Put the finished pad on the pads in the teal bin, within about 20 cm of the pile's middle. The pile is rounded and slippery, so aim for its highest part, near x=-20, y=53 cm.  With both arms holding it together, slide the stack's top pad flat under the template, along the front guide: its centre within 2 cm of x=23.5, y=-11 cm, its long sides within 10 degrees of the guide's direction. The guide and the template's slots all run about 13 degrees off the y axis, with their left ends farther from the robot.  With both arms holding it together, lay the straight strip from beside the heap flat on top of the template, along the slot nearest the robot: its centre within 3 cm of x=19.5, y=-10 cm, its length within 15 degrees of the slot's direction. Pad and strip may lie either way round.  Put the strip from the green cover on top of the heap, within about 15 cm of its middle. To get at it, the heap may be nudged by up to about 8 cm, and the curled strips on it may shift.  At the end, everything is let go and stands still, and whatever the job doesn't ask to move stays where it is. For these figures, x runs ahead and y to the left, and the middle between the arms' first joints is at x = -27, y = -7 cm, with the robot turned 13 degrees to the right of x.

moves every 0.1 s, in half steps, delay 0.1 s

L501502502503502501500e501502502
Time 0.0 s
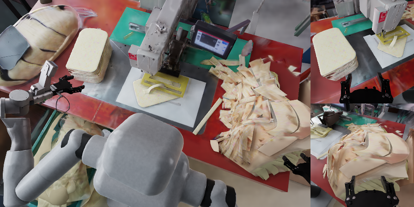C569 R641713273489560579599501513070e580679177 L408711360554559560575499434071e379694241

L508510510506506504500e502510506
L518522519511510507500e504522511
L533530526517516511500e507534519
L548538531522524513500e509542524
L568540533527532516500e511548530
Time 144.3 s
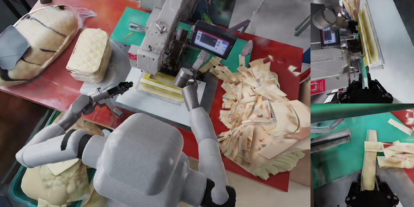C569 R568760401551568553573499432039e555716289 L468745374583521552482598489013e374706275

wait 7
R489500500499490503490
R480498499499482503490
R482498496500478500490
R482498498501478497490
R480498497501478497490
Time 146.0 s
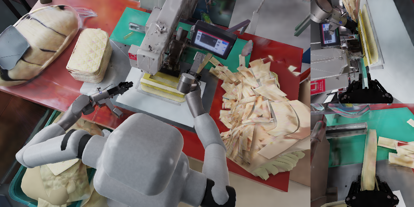C569 R560759399535569563587500451039e563719283 L468745374583521552482598489013e374706275

R498468494
R499472492504498499490
R499472492506498498490
R498472490506498498490
R498472490503496497490
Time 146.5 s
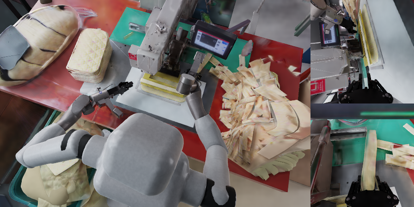C569 R558753397535568565588500452039e565720281 L468745374583521552482598489013e374706275

R499472492
R499470492504498499490
R501470491506498498490
R504482494
R504492499
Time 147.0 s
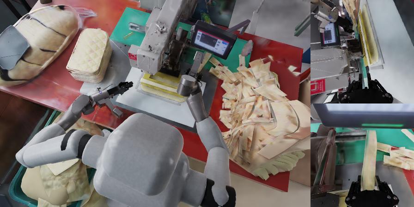C569 R557748394534566567589500455039e566721279 L468745374583521552482598489013e374706275

R504494500
R504494500
R504494500
R503496501
hold
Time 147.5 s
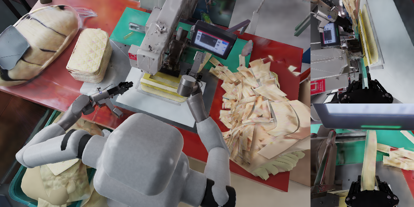C569 R558747394534566567589500455039e567721278 L468745374583521552482598489013e374706275

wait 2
R516500498e507500495
R556500490501502504490e524504478
R612498475502504506490e549506454
R667488455502506506490e569506432
R704468435504508500490e581498414
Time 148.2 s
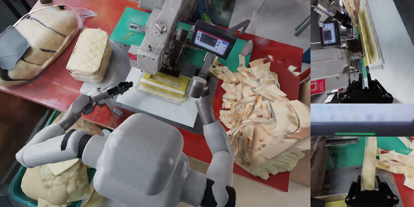C569 R577746390532566568589503454039e576720270 L468745374583521552482598489013e374706275

R724440413507508495490e588486399
R719410395509506490490e589474390
R701380385509502484490e585460390
R666362383506498476490e576448395
R626358391505496473490e563442406
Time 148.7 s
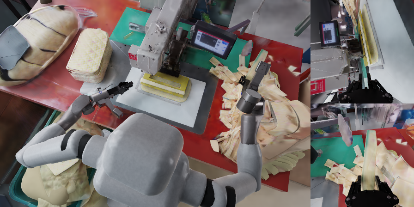C569 R628721365540558571588498453039e595714247 L468745374583521552482598489013e374706275

R582372410501494474490e548442422
R547400431499494479490e534452443
R521438460500496487490e519470465
R507478485e507488485
R497500497
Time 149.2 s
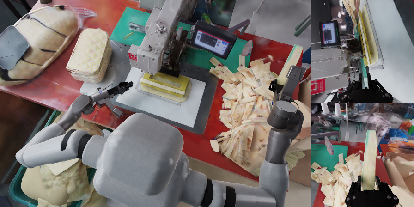C569 R640699351545551573588484456039e604704233 L468745374583521552482598489013e374706275

R496504500
hold
hold
R497504499e500500496
R497512492500496504490e497502486
R500522483501494508490e492506473
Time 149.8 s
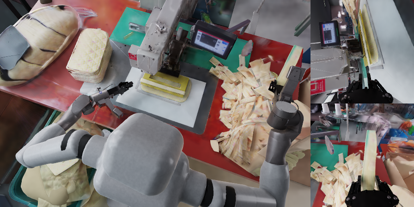C569 R639700350543552574590486458039e603704230 L468745374583521552482598489013e374706275

R504532471502494512490e488508457
R502542461501492515490e484508446
R503544450500492513490e483504438
R500540442500490511490e481498430
R498538437497488510490e480490429
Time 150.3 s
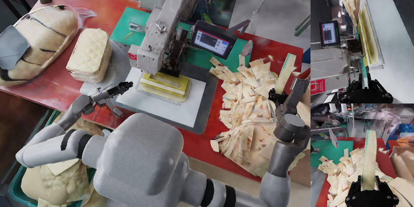C569 R638708341530554579594497466039e600705219 L468745374583521552482598489013e374706275

R498532432495486508490e480482429
R494524432493486505490e481476430
R492518433494486502490e482472434
R486516439492484501490e483468442
R485514444490484502490e486468452
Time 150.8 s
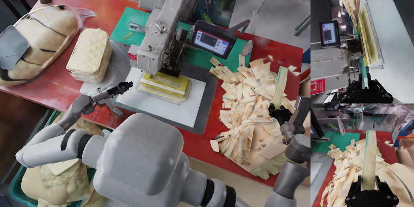C569 R636713325516558580598501480039e596700203 L468745374583521552482598489013e374706275

R485508454492486501490e490470461
R489504466493490498490e491476471
R492504479495494498490e496484482
R497502492e497492492
hold
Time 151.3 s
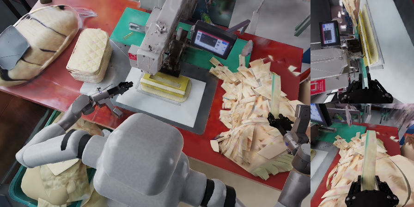C569 R633714318510562578599500487039e594695196 L468745374583521552482598489013e374706275

hold
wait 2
R500506500
R500514500
R500520500
R501522497
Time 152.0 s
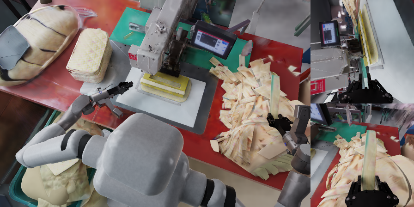C569 R633715318509562578599499488039e594695196 L468745374583521552482598489013e374706275

R503516497501502502518
R503510497501502502518
R502504499500500500514e501492497
Re503492497
R504502499
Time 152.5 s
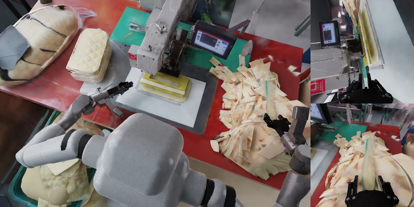C569 R632717318509561579599500489055e593695195 L468745374583521552482598489013e374706275

R504502499
hold
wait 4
R500494500
R500486500
R500480500
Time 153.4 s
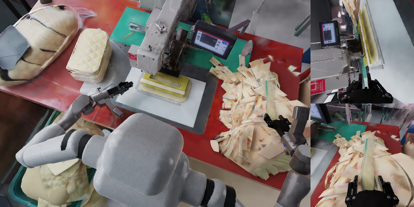C569 R633716318510562578599500488055e593694195 L468745374583521552482598489013e374706275

R498478501
R497476497
R497472492
R497472491e501484491
R496476489e500480489
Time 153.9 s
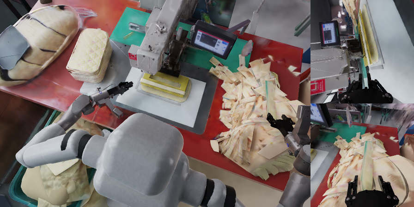C569 R633711316509561579599500488055e594693195 L468745374583521552482598489013e374706275

R498478488
R498478488
R496476489
R496474489
R497484492
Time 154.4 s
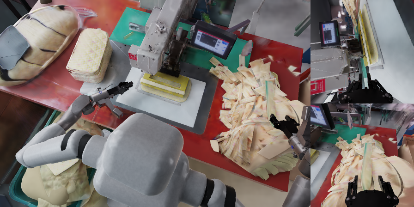C569 R633705313509561578599500488055e594691193 L468745374583521552482598489013e374706275

R499494496e500488494
Re500488494
hold
hold
hold
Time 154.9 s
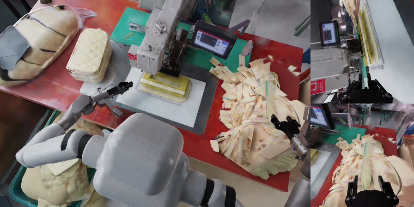C569 R633704313510562578599500488055e594690193 L468745374583521552482598489013e374706275

hold
hold
hold
hold
hold
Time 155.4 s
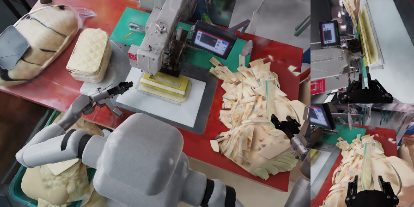C569 R632704313510561578599500488055e594690193 L468745374583521552482598489013e374706275

hold
hold
hold
hold
hold
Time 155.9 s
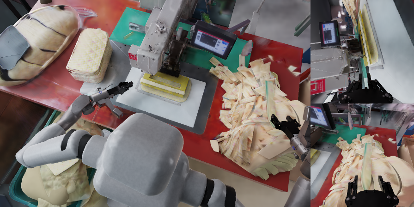C569 R632704313510561578599500488055e594690193 L468745374583521552482598489013e374706275

done
